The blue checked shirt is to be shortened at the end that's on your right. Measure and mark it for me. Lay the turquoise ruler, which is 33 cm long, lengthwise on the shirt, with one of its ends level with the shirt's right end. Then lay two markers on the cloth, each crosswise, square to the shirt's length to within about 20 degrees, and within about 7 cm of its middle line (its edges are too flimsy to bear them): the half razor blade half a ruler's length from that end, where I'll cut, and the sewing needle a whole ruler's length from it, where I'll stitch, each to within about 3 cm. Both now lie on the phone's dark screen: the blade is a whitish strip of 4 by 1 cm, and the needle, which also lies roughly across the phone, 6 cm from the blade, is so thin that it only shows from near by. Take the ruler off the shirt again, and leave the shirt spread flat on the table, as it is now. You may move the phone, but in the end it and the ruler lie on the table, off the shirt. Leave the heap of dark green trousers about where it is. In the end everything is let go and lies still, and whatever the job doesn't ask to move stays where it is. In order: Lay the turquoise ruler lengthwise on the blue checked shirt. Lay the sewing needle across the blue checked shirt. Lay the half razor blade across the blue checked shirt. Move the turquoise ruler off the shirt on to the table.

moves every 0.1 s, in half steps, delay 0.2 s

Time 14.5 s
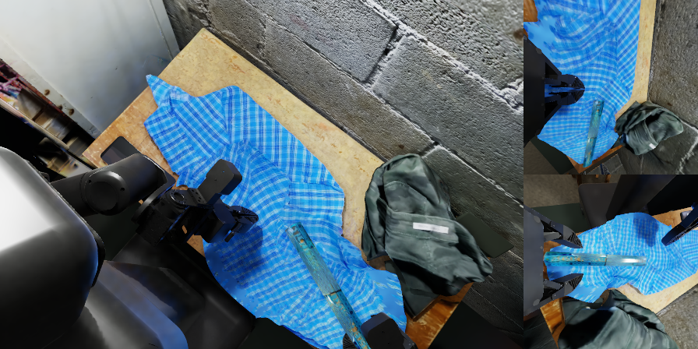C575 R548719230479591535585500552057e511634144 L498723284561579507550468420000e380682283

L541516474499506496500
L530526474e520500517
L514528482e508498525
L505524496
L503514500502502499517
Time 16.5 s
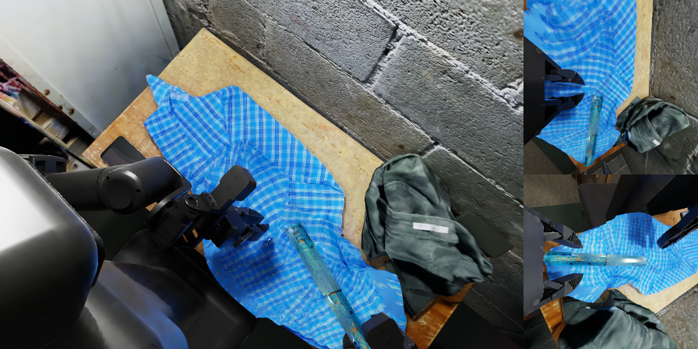C575 R548719230479591535585500552057e511634144 L496722285557582507551472419018e380681292

L385502563508490515500
L382504556509490516500
L380502555509490516500
L376502547506490516500
L376502547508490515500e405438504
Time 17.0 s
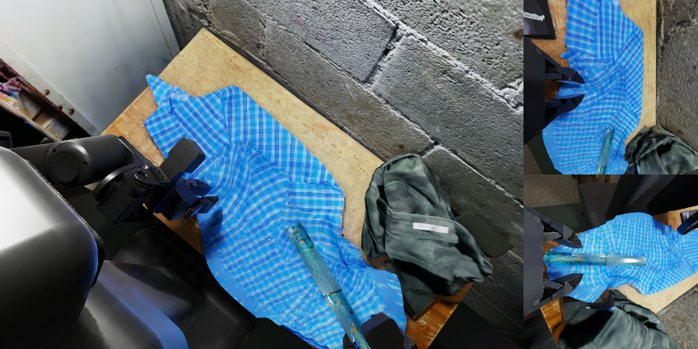C575 R548719230479591535585500552057e511634144 L470723299546587517560484421022e361673299

L378504540508492515500e408428501
L380504536505492514500
L399504530505492512500
L415502524504494510500
L444502512501496507500
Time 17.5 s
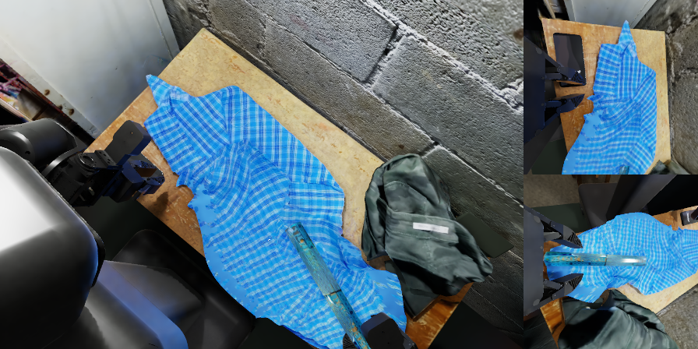C575 R548719230479591535585500552057e511634144 L440724311533591525567496426022e340657302

L463500509502498506500
L483500502
L496498501
hold
hold
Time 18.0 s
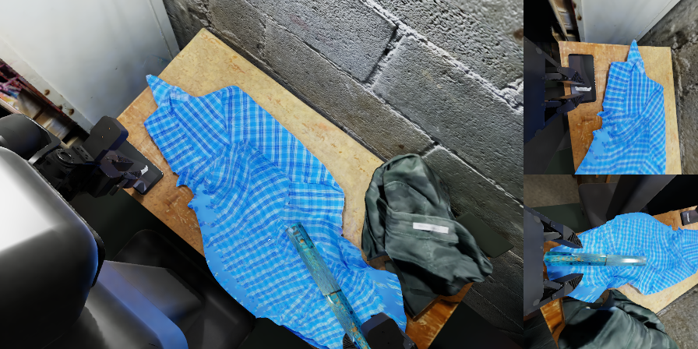C575 R548719230479591535585500552057e511634144 L429725313527592527569501427022e332647304

hold
L504508505
L507518508
L511534509500502500500
L513542512
L512536511
L508524506
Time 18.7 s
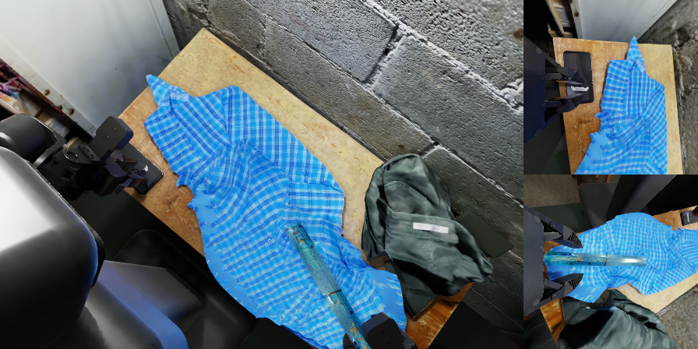C575 R548719230479591535585500552057e511634144 L431730315528592528568501427022e334650303

L504516502
L500514500
L499508498500502500484
L497508497498502501484
L494508500500502503489
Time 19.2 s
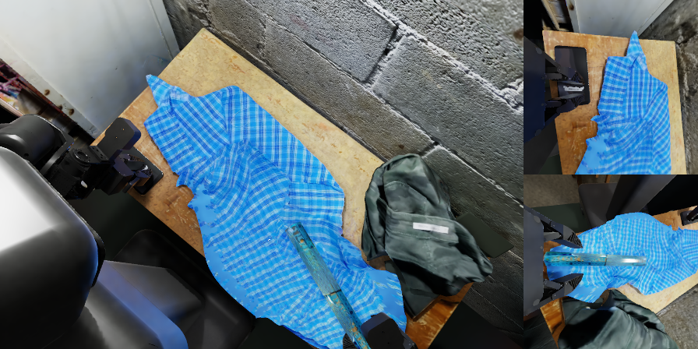C575 R548719230479591535585500552057e511634144 L433733316529592527568500427019e336653302

L491508502
L490508501
L490508501
L490502501
L490494501
L494494500
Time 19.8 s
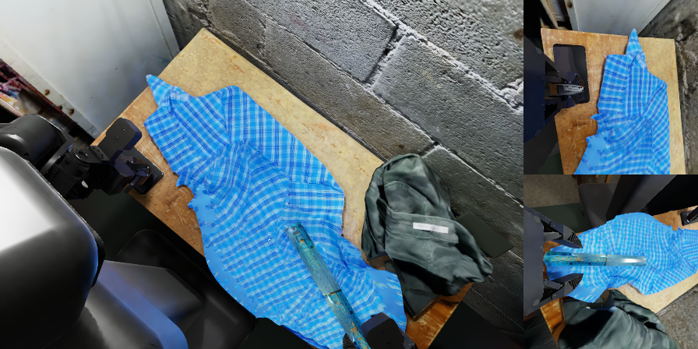C575 R548719230479591535585500552057e511634144 L433733316529592527567500426011e336652303

L499498498
hold
hold
L509492495497500497500
L516486491495500497500
L529478488492500494500
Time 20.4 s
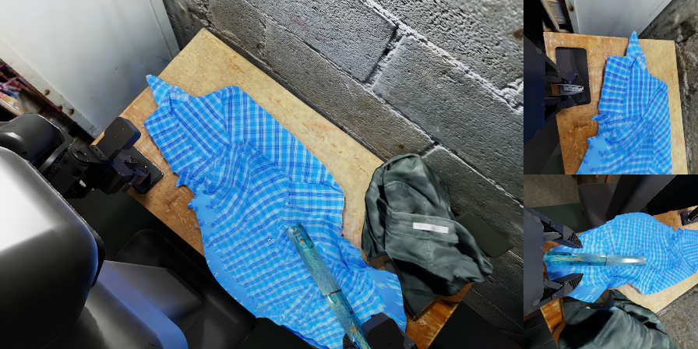C575 R548719230479591535585500552057e511634144 L432732316528592527567501426011e336652303

L538474488493500492500
L541476486492500491500
L541480480492502491500
L541486477492502491500
L541490474491502492500
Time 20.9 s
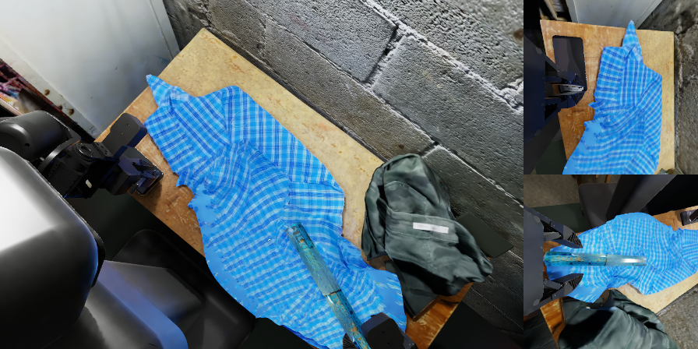C575 R548719230479591535585500552057e511634144 L441727312534592519567491426011e339656303

L541496474491502492500
L540500476491500492500
L540500473491500492500
L542500472491502492500
L542500472491502492500
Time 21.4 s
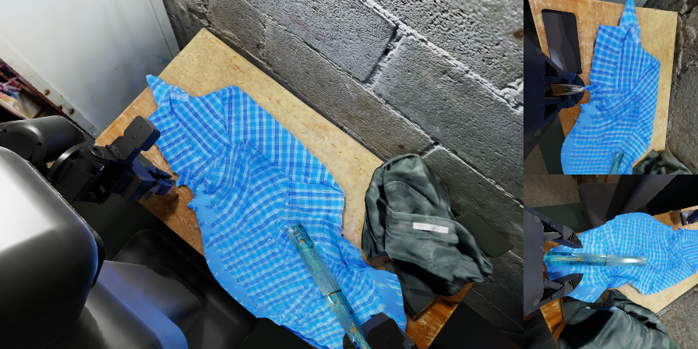C575 R548719230479591535585500552057e511634144 L450726306540591513566481427011e344662301

L542500472491502492500
L540500470491502492500
L540500470491502492500
L540500473491502492500
L540500473492502494500
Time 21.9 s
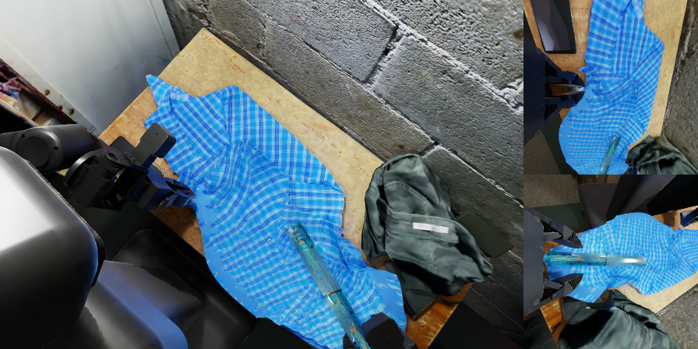C575 R548719230479591535585500552057e511634144 L460725299547588505563471428011e350668298

L540500473492502494500
L540500470491502492500
L539500471491500492500
L539500471491500492500
L540500470491502492500
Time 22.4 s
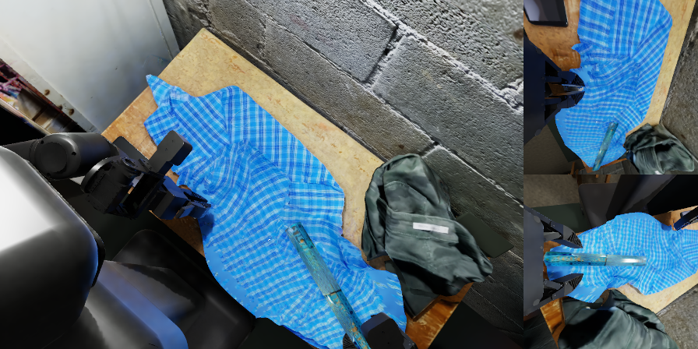C575 R548719230479591535585500552057e511634144 L471725291553585497560460430011e357673295

L540500473491502492500
L539500471491502492500e528516478
L539500471492500494500e527516476
L539500469492500494500
L542500466492502494500
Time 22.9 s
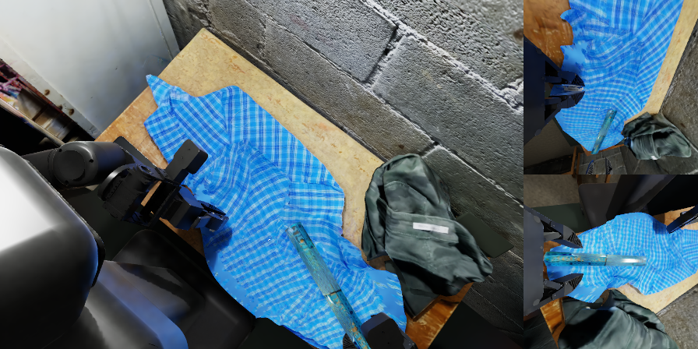C575 R548719230479591535585500552057e511634144 L481725284558581489556451434011e364677291

L549500462493504495500
L552500459495506497500
L552500457495506497500
L551500458493506498500
L551500455493506498500
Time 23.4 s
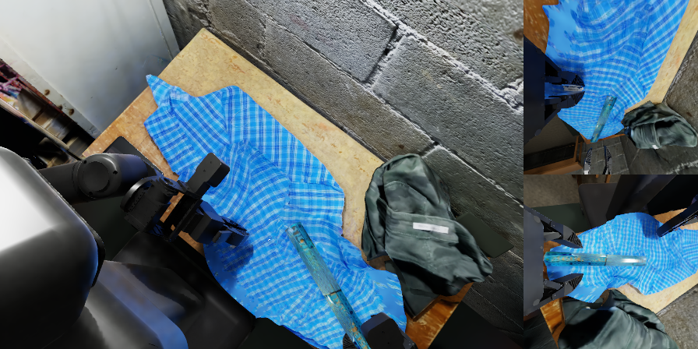C575 R548719230479591535585500552057e511634144 L492725275561577483552445435011e373680288

L551500455495506497500
L550500454495506497500e545506509
L550500454493506498500e546504516
L550500454495506497500
L550498454495506497500
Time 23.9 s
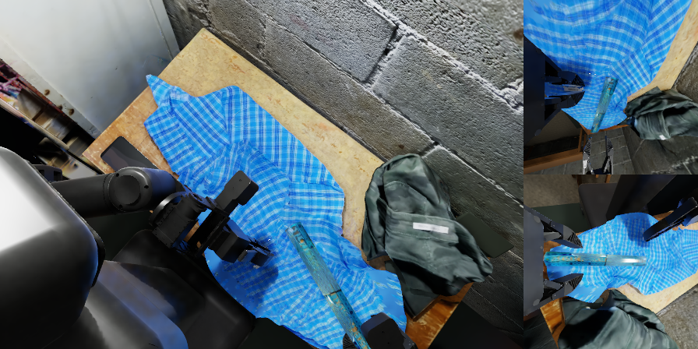C575 R548719230479591535585500552057e511634144 L505725264562575476548440436010e385683286

L550500454493506498500
L551500455493504498500e553498518
L548500455496504498500e551496525
L548502455497508497500
L547508453495506497500
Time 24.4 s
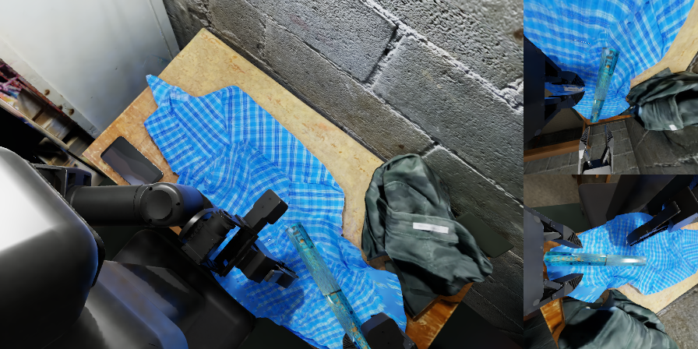C575 R548719230479591535585500552057e511634144 L517724253562572469544435438010e398683287

L542518457496504498500
L523522469e533492516
L513520481e521494527
L503518495503502500512
L500508494501502502512
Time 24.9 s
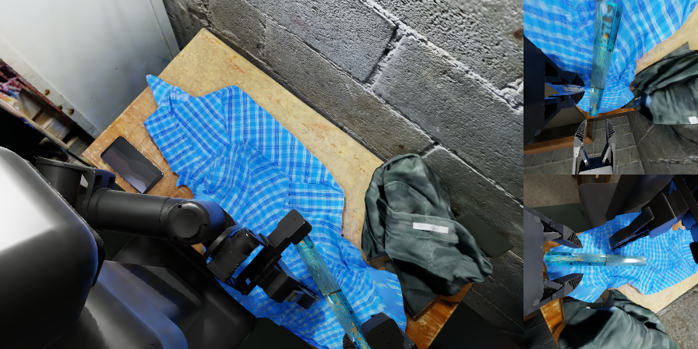C575 R548719230479591535585500552057e511634144 L527727243563570465541432439010e408681288

L500502500500500500510
Le503498516
Le503498516
hold
hold
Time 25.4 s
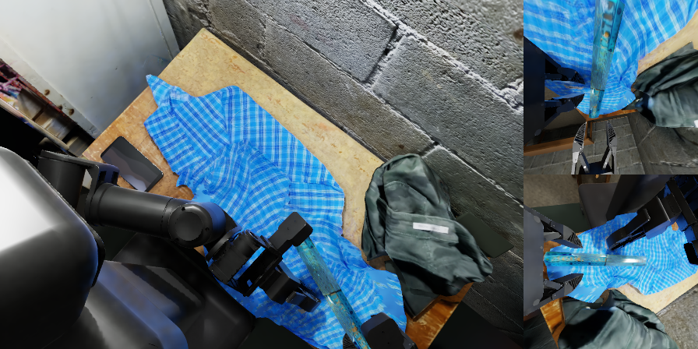C575 R548719230479591535585500552057e511635144 L527729243562570465541432439021e409681291

hold
R498508501 L497490505
R496518501 L494478511503498500500
R493538504500502500500 L478458533508496501500
R491550505 L463444546511496501500e470498545
R488544508 L437456568514496501505e445496559
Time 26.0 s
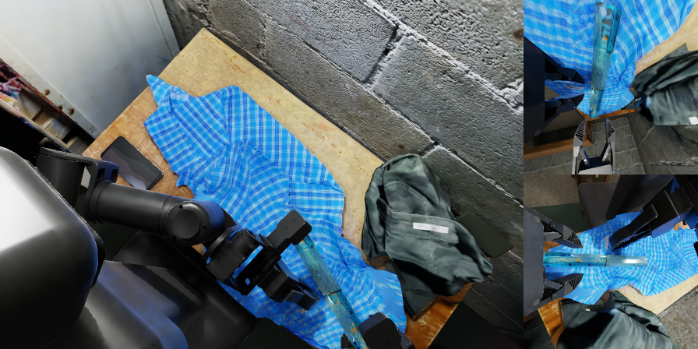C575 R547722230479591535586500551057e511635145 L526726245562571467542434437022e407681293

R491532514 L421470580518496500505
R496522511 L409480585517494501508
R501518504 L408480580517494501506
R501510502500500500473 L408484583517494501507
R501504502500500500473 L408484583515494502505
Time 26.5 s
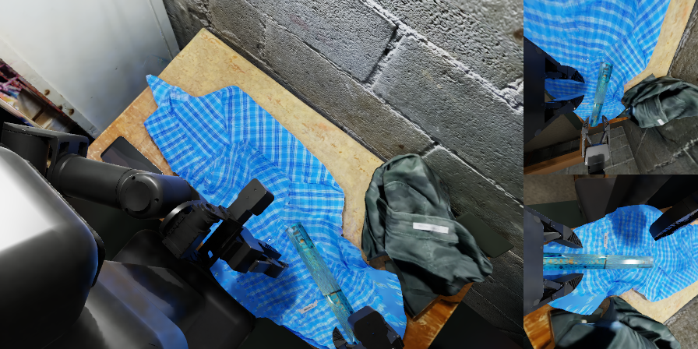C575 R545731232479591535586500551057e512638147 L507718264562576480546444431028e390679304

R501500502500500500479 L411484583515494502507
R501500502500500500486 L415482580514494501505
R501500502500500500486 L429486565511494501505e422460520
R501500502500500500486 L443488553511496501500e437464513
L461492531506498500500
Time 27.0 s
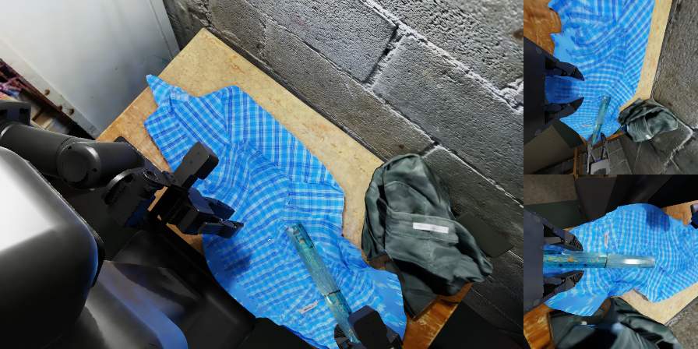C575 R545732232479591535586500551045e513638147 L485714285561579495550456426037e368671315

L476496521503498500500
L489498509
L496498501
hold
hold
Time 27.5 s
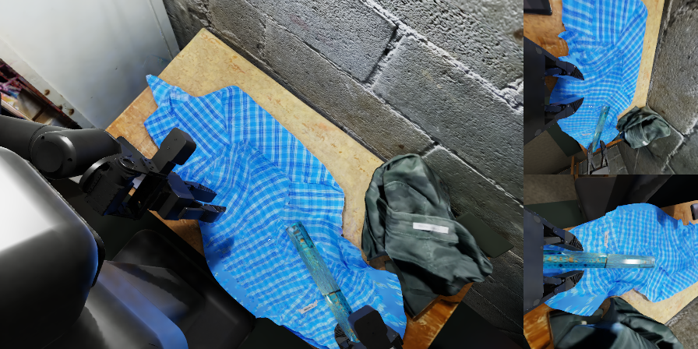C575 R545732232479591535586500551045e513638147 L478713291561579499552459425039e360665317

hold
hold
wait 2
R500488500
R500476500500498497490
R493450514502494496490
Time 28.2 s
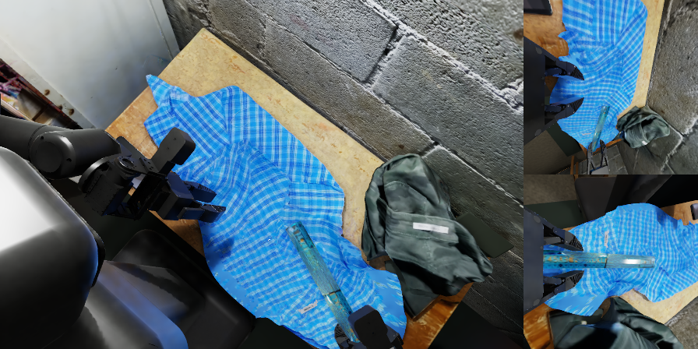C575 R545731232479591535586500551045e513638147 L478713291561579499552459425039e359665317

R486432526503492497490
R469450567506492495490
R453478598505492493490
R439490615505488496490
R441490618505488496490
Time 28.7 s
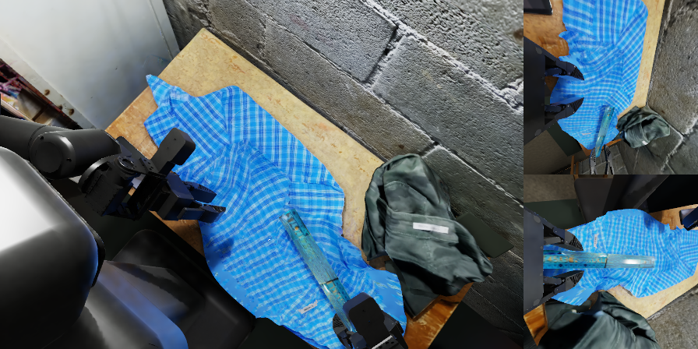C575 R541721241481591536584497554045e515637149 L478713291561579499552459425039e359665317

R448492620506488495490
R455494625506488495490
R470496630506488495490
R480498632506488495490
R497500630506488495490
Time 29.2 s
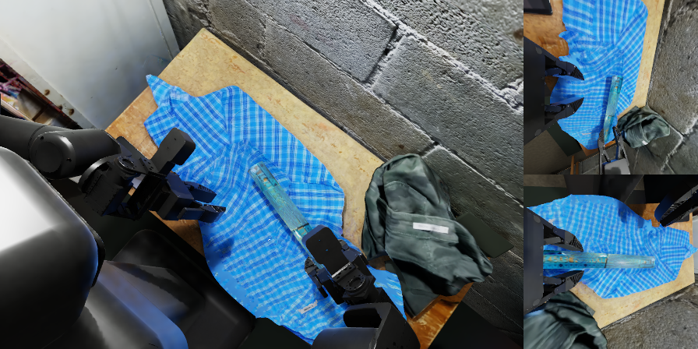C575 R529721270481591537579492561045e528648167 L478713291561579499552459425039e359665317

R507502629506490495490
R526504626506492495490
R530506622505490496490
R540506622503490495490
R542508620503492495490
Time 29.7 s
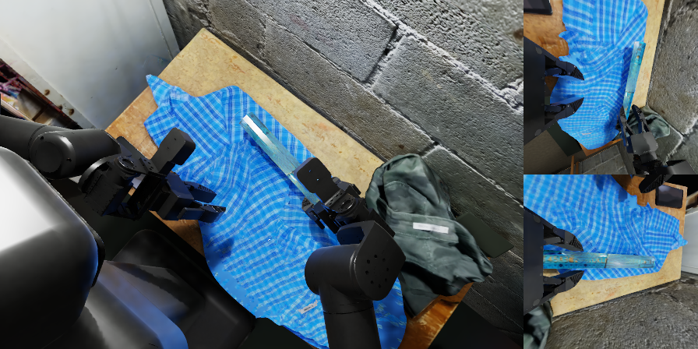C575 R531722305481590539572485568045e532660198 L478713291561579499552459425039e359665317

R541518610503494495490
R538526597503492495490
R526544560
R515554527
R503550503
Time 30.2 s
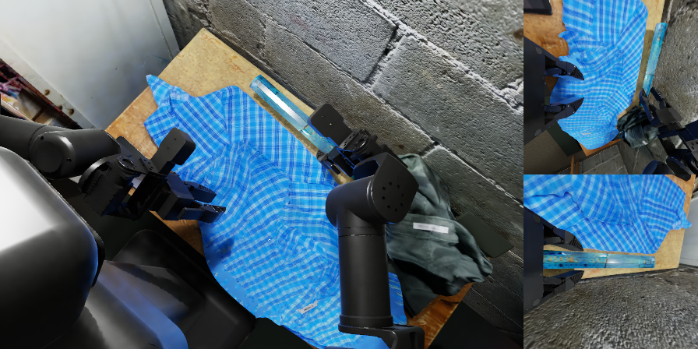C575 R539726329481589541566481572045e532660220 L478713291561579499552459425039e359665317

R498530501
R498516501500500500514
R497510500500500500511
R497504500500500500509
hold
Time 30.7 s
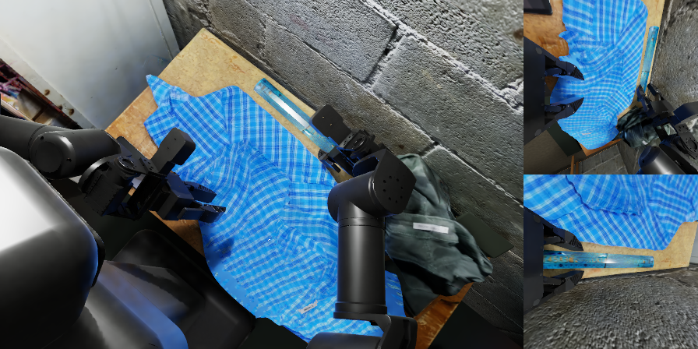C575 R540734331482590540566481572049e530661225 L478713291561579499552459425039e359665317

hold
hold
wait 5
R503486497
R503474495
R511442479
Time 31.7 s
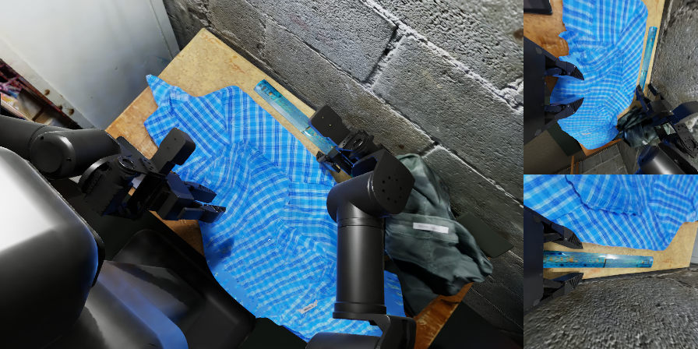C575 R540735331482590540566481572054e530661224 L478713291561579499552459425039e359665317

R514418467
R515404450
R507402435
R507418438
R503430449
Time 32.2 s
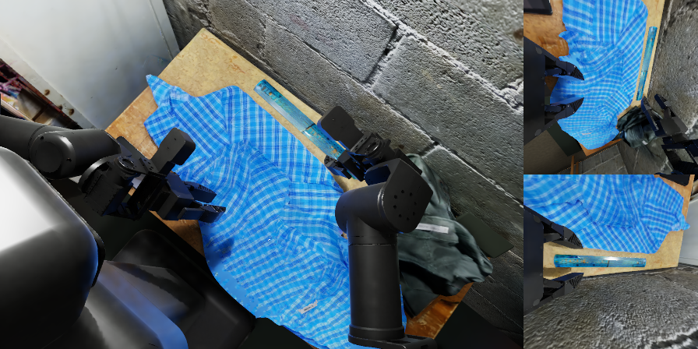C575 R542718322482590540567481572054e535658215 L478713291561579499552459425039e359665317

R501456465
R503472479
R499488490
R502494496
hold
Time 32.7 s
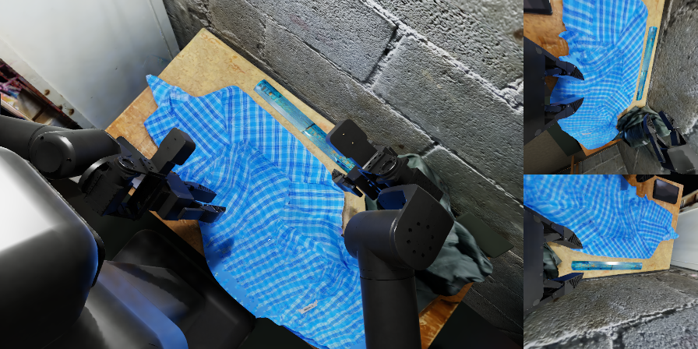C575 R543705312482590540566481572054e539654204 L478713291561579499552459425039e359665317

hold
hold
hold
hold
hold
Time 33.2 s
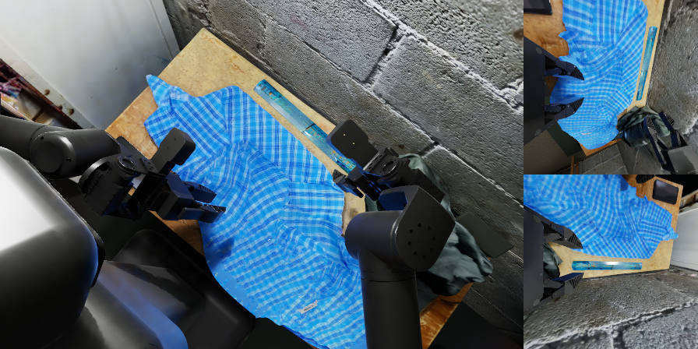C575 R543705312482590540566481572054e539654204 L478713291561579499552459425039e359665317

hold
hold
hold
hold
hold
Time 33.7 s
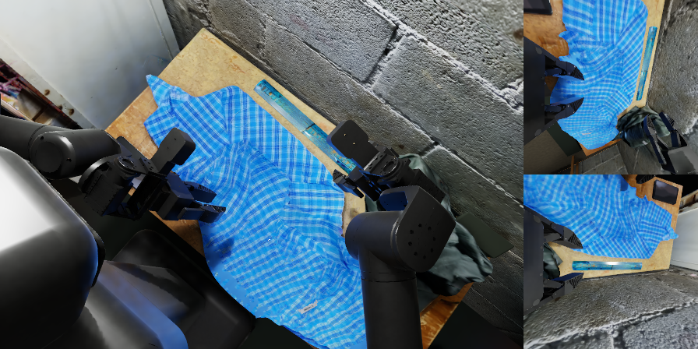C575 R543705312482590540566481572054e539654204 L478713291561579499552459425039e359665317

hold
hold
hold
hold
hold
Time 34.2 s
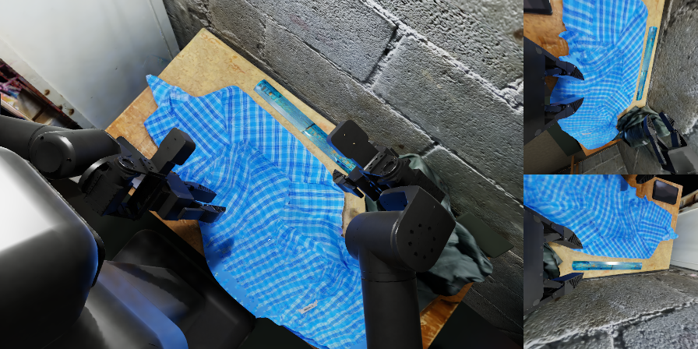C575 R543705312482590540566481572054e539654204 L478713291561579499552459425039e359665317

done
